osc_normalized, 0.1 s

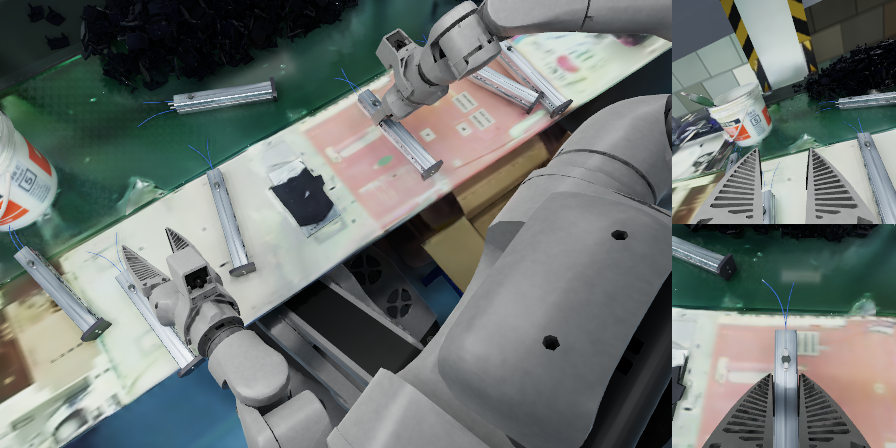R 196 -380 71, 36 -8 -93, -23 -97 -1, 33. L 302 131 167, 93 -8 -36, -22 -91 -35, 63. Base. Camera -76 102 834, 23 -28 -93, -76 -65 0

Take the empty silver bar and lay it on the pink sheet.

[-0.002, 0.003, -0.053, -0.001, 0.007, 0.001, 1.00, 0.019, 0.072, -0.018, -0.032, 0.018, 0.026, -0.07, 0.000, 0.000, 0.000]
